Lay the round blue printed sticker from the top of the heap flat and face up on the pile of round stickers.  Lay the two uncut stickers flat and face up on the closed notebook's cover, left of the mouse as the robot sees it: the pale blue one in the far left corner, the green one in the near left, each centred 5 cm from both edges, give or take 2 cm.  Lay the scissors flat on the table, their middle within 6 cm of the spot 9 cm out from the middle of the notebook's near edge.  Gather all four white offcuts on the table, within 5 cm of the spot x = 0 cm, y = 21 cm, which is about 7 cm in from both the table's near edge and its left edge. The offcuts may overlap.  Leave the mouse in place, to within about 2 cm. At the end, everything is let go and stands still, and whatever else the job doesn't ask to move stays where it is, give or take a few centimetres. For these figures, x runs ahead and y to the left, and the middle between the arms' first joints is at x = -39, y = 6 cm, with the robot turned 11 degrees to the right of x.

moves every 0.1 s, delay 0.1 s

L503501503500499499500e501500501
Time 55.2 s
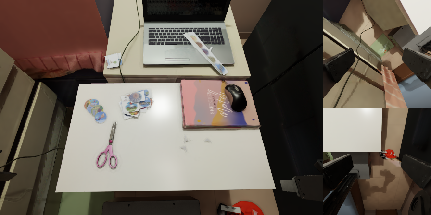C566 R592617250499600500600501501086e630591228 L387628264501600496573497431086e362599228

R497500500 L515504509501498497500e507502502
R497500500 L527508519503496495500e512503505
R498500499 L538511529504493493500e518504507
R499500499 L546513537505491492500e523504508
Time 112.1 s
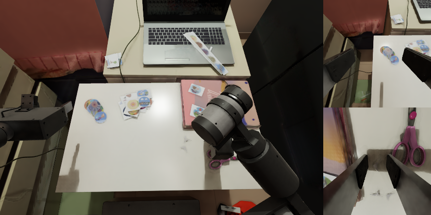C566 R548645286516599499495500400031e570598237 L422610304497574567600500504086e387606233

R499502501e510496504
R500502501
R499502500
R499502500
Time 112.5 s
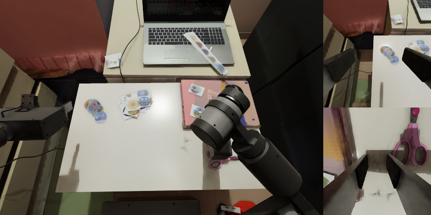C566 R547646287516599499496500400031e571597238 L422610304497574567600500504086e387606233

R499503501
R499503501500499500500e506497503
R499502500e507496503
R500502500
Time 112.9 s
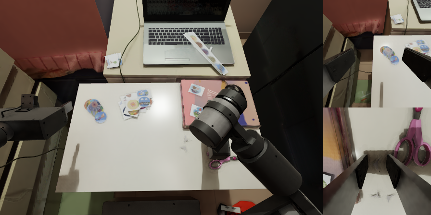C566 R546647287516599499497500400031e572596239 L422610304497574567600500504086e387606233

R499502501
R498502501
hold
R500501500
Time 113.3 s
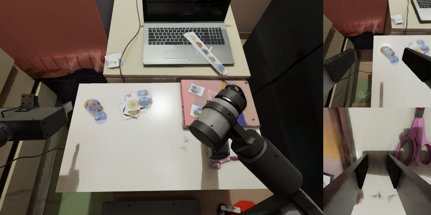C566 R546647287516599499497500400031e573596239 L422610304497574567600500504086e387606233

R500502500
R500503500e506497502
R500502500e507497503
R501501500
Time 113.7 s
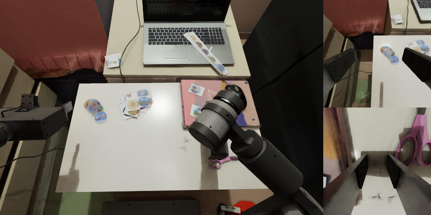C566 R546648287516599499497500400031e574596239 L422610304497574567600500504086e387606233

R500502500
R500502500
R500502500
R500502500
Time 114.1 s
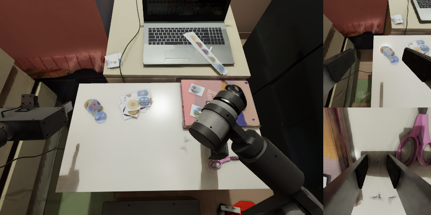C566 R546649287516599499497500400031e574595239 L422610304497574567600500504086e387606233

R500502500
R500500500
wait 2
R500499500
hold
R502500499
R503501499
R502501500
R500501500
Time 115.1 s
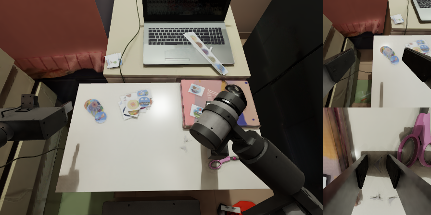C566 R546649287516599500497500400031e575596239 L422610304497574567600500504086e387606233

R500501500500500500470
R500501500500500500470
R500500500500500500488
R500500500500500500488
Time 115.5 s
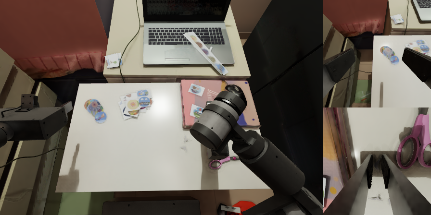C566 R546649287516599500497500400013e575596239 L422610304497574567600500504086e387606233

R500501500500500500488
R500499500
R500499499
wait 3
R500477500
R500454500
R499469501
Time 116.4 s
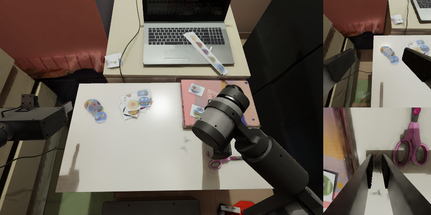C566 R547645287516599499496500400013e575595240 L422610304497574567600500504086e387606233

R499493501
hold
hold
hold
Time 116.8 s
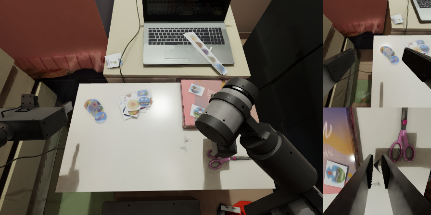C566 R546638287516599499497500400013e574591242 L422610304497574567600500504086e387606233

R498500502501499500490e500500500
R493500509504495500490e498499500
R485499518509489499490e496499500
R476498527513484499490e494498499
R467496533516480498490e493497499
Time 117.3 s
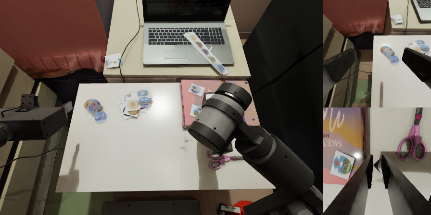C566 R542637293516598511508509401013e573590242 L422610304497574567600500504086e387606233

R458493536519475497490e492497499
R447489535521469496490e491498498
R437486530522465494490e490498498
R427485523523461493490e489498497
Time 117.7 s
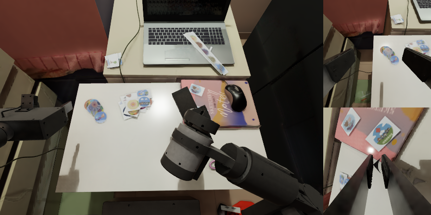C566 R525634306511591540542532415013e569589241 L422610304497574567600500504086e387606233

R418485512523459492490e488498497
R412488497523457490490e487497497
R407492481522455488490e487498496
R410498466521455488490e486499496
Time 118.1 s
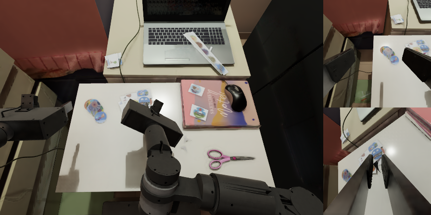C566 R485628310481569570588543481013e564588240 L422610304497574567600500504086e387606233

R413505451520455488490e488500496
R423512441518458488490e488500495
R435518434516461489490e488500495
R447521433514464490490e490500496
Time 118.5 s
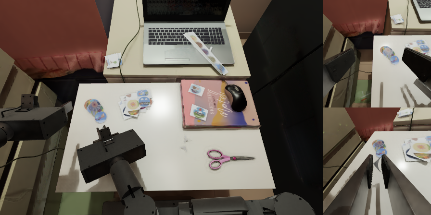C566 R449631287447555564583522551013e558587238 L422610304497574567600500504086e387606233

R461522438512469491490e492500496
R473521446509475493490e494501497
R483516460506482495490e496501498
R491510476503490497490e497500499
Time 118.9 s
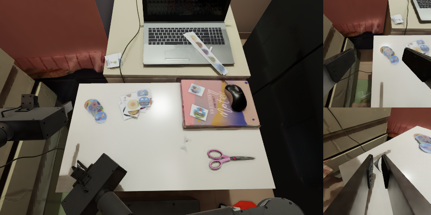C566 R434640263429554546555502583013e555588236 L422610304497574567600500504086e387606233

R497504492501497499490e499500500
hold
hold
hold
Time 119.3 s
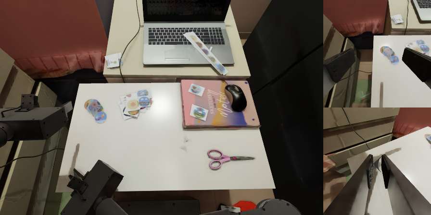C566 R432641258428554542550500586013e554588236 L422610304497574567600500504086e387606233

hold
R500504500
R500508500
R500505499500500500514e503513495
R500501500500500500512e503511496
hold
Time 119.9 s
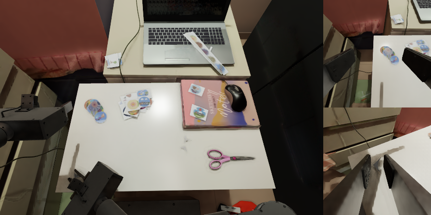C566 R432643257427554542549500587024e555591235 L422610304497574567600500504086e387606233

hold
hold
hold
R500477500500500500519
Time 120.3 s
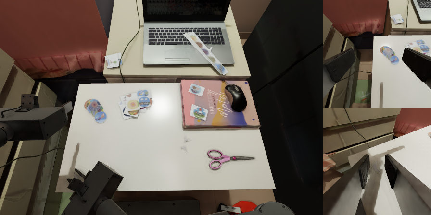C566 R432643257427554542549500587025e555590235 L422610304497574567600500504086e387606233

R500452500500500500519
R500445501500500500505
R500445501e500486505
R500469500e501501500
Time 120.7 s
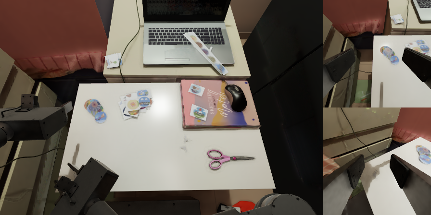C566 R432624258427554542550499587044e555582239 L422610304497574567600500504086e387606233

R500493499
hold
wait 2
R506502507499502500500e503502501
R524508526496508497500e511502504
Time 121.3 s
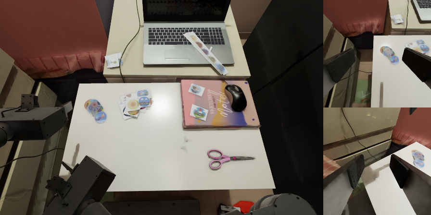C566 R432619259427554542550500587044e556582239 L422610304497574567600500504086e387606233

R549515546493516493500e520502507
R573522558490521489500e528503510
R593527559486524486500e536504510
R607529548482525486500e541504509
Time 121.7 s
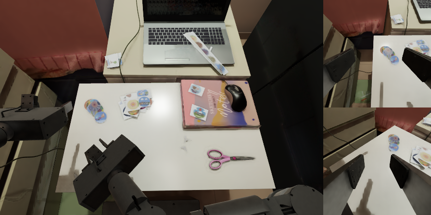C566 R457627279447568551570502571044e565583242 L422610304497574567600500504086e387606233

R612527532480522486500e544504507
R609523516480519486500e543503505
R597517502481516488500e538501502
R581511493482512490500e533501500
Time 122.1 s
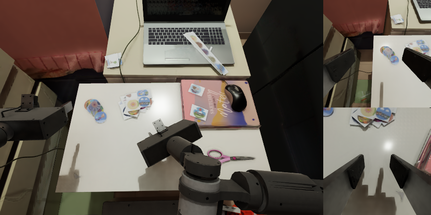C566 R503638291479590539589501545044e582585245 L422610304497574567600500504086e387606233

R561506490486508493500e525501499
R534502492492504497500e516501499
R513501497497501499500e506500499
R502501500
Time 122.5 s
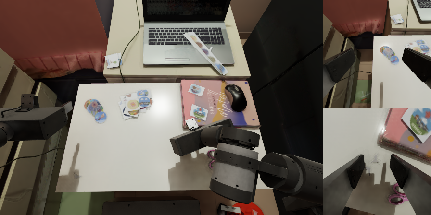C566 R525640288491597525593500535044e592585245 L422610304497574567600500504086e387606233

R500500500
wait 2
R500501500
R500502500
R500502500e493514495
R499503500e491519493
R499504499
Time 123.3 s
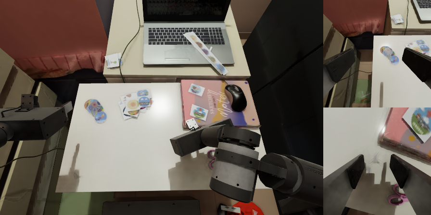C566 R525641288490597524593500536044e591588244 L422610304497574567600500504086e387606233

R500502499
R500502500
R500503500e491516493
R500502500e489519491
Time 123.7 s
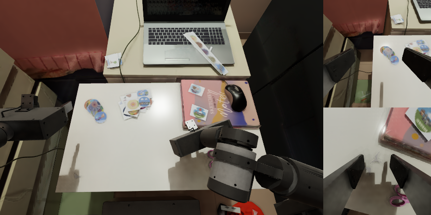C566 R525642288490597524593500536044e589591243 L422610304497574567600500504086e387606233

R499503498
R499503499
R500503500
R500502500e494509495
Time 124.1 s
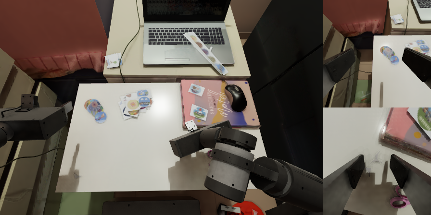C566 R525643287490597524593500536044e587595240 L422610304497574567600500504086e387606233

R500502500e493511494
R499503499500499500500
R500503500
R500502500
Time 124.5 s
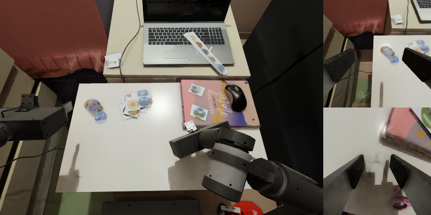C566 R525644287490597524593500537044e585598239 L422610304497574567600500504086e387606233

R500502500
R500503500e495507496
R500503500e494508495
R499502499
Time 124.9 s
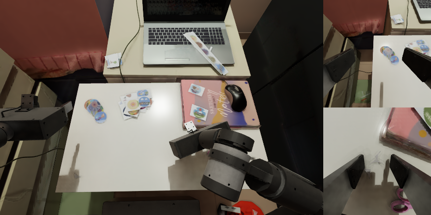C566 R525645287490597524593500537044e584599238 L422610304497574567600500504086e387606233

R500502499
R500502500
R500503500
R500503500
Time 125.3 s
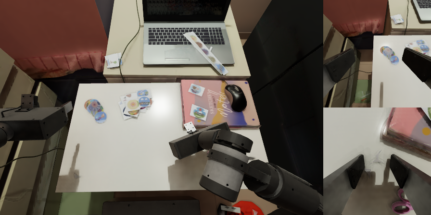C566 R525646287490597524593500537044e584600237 L422610304497574567600500504086e387606233

R500502500
R500502500
R500502500
R500502500e497505497
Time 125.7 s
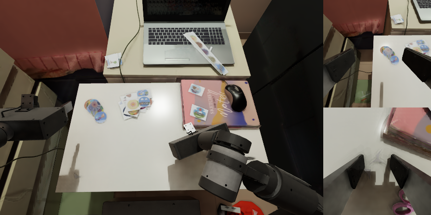C566 R524647287490597524593500537044e584601237 L422610304497574567600500504086e387606233

R500503500e497505496
R499503500
R500502500
R500502500
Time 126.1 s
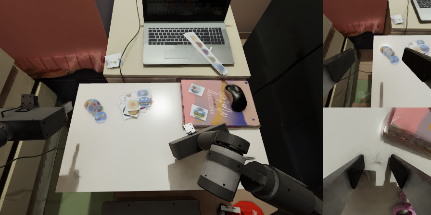C566 R525648287491597524593500537044e583602236 L422610304497574567600500504086e387606233

hold
R501502500
R500502500
R500502501
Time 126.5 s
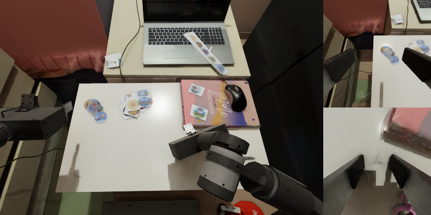C566 R525648287491597524593500537044e583603236 L422610304497574567600500504086e387606233

R500500500
R500500500
R501500500
R501499500
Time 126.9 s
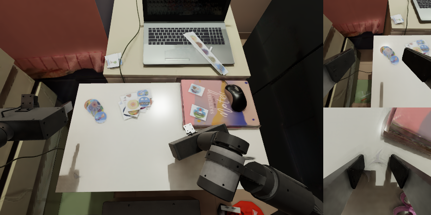C566 R525648287491597524593500537044e583603236 L422610304497574567600500504086e387606233

hold
R500500501
R499501501
R500501501500500500481
R500500501500500500481
R500500500500500500493
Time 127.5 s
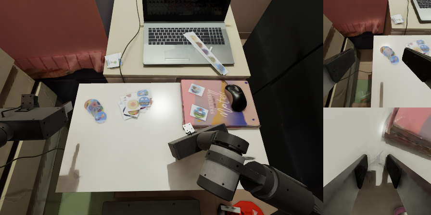C566 R524648287490597524593501537032e583603236 L422610304497574567600500504086e387606233

hold
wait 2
R500486500500500500506
R500472500
R500468500
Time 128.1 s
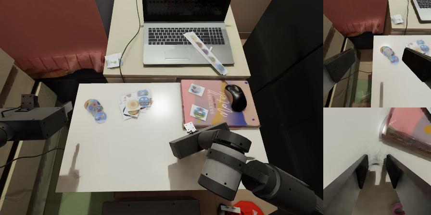C566 R525645287491597524593500537030e583601237 L422610304497574567600500504086e387606233

R500467500
R499481500
R499495501
hold
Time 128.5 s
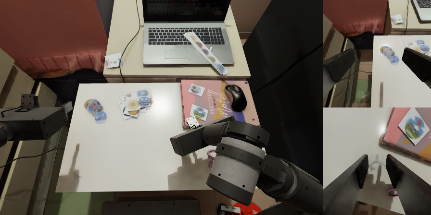C566 R524635288490597524593500537030e581596240 L422610304497574567600500504086e387606233

hold
hold
R496501500501499500500e499500500
R484504501502496502500e496501499
R469507503503493504500e492501498
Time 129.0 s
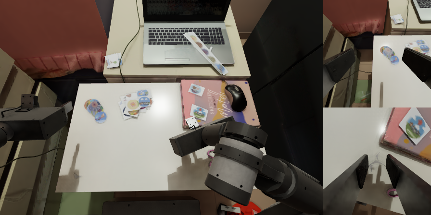C566 R523635288490596525592500538030e580596240 L422610304497574567600500504086e387606233

R455511503505490505500e488501498
R444512501507487506500e485502496
R435512498509485508500e483503495
R428512494510483509500e482503494
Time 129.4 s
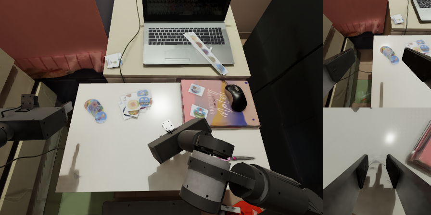C566 R502640288477592530584504553030e575596239 L422610304497574567600500504086e387606233

R425510489510481509500e480502494
R425508483510481510500e480502493
R427506478510481510500e481503492
R430504474510481510500e481502492
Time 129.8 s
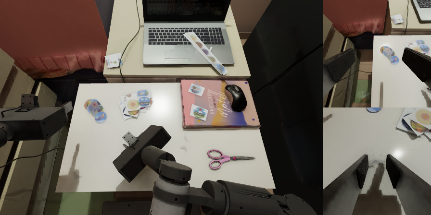C566 R470644282455583534565505576030e567598236 L422610304497574567600500504086e387606233

R437501472509482510500e483502492
R447499471508484509500e485502492
R457498474507487507500e488501494
R470499479505491505500e490500495
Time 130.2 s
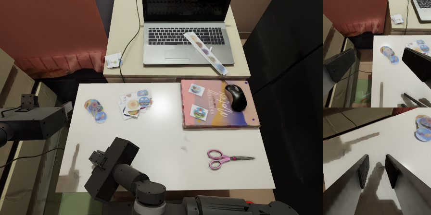C566 R445644270436571530544501590027e560598233 L422610304497574567600500504086e387606233

R482499487503495503500e495500497
R500500500500500500500
R500500500500500500500
R497500499
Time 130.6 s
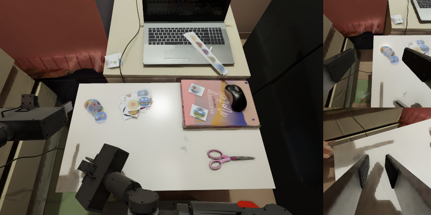C566 R439644266432567528538500592027e558598232 L422610304497574567600500504086e387606233

R498500498
hold
hold
R500476501500500500514
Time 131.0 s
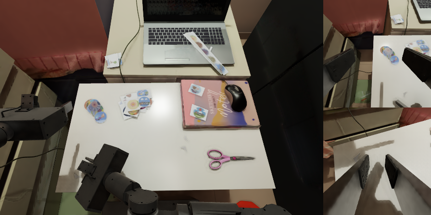C566 R439644266432567528538499593027e558597232 L422610304497574567600500504086e387606233

R500452501
R500445501500500500494
R500445500500500500490e497468515
R500469500e499480509
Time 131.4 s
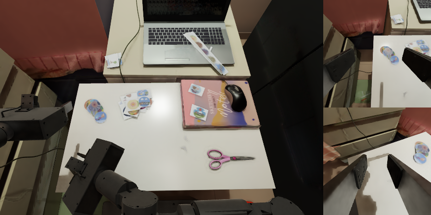C566 R438625266431567528538500593033e557590236 L422610304497574567600500504086e387606233

R500491501
hold
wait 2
R506502504499502499500e502501500
R521508515497507497500e508504502
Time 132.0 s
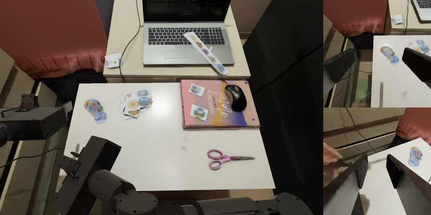C566 R439620266431567528538500592031e557586238 L422610304497574567600500504086e387606233

R542514528494513494500e516508503
R562520537491518492500e522511504
R578524539489522490500e527513504
R591526537488524488500e530514503
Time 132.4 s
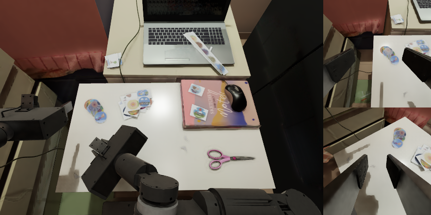C566 R459627279446577534557504582031e564589239 L422610304497574567600500504086e387606233

R598526531488526488500e532514501
R600523522488526489500e532514499
R596520513489523489500e530513498
R582516506490520490500e524510497
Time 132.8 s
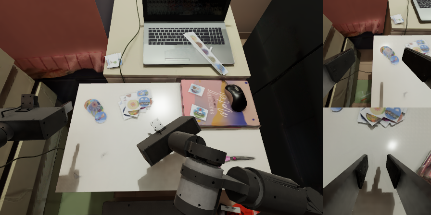C566 R501637291474590534584504553031e577595240 L422610304497574567600500504086e387606233

R562511501492516493500e518507497
R538506499496509496500e512505498
R514502499499503498500e504502499
R503500500
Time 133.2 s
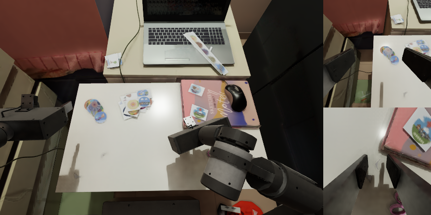C566 R523641292489595529593500536031e584598239 L422610304497574567600500504086e387606233

hold
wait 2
L507509496497504502500e502501499
L525532484489515506500e506505497
L545556466480528510500e510508494
